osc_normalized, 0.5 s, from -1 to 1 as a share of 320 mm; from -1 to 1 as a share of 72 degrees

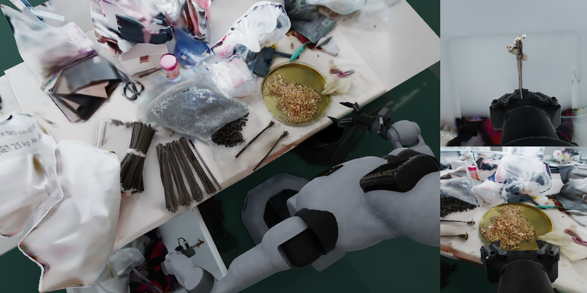R 303 -327 107, 79 22 -57, 29 -96 2, 90. L 86 648 -318, -1 -1 -100, -100 5 1, 5. Camera 192 348 1218, 20 -12 -97, -51 -86 0

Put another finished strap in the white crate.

[0.000, 0.000, 0.000, 0.000, 0.000, 0.000, -1.00, 0.003, -0.004, -0.054, 0.000, -0.003, 0.000, 1.00]
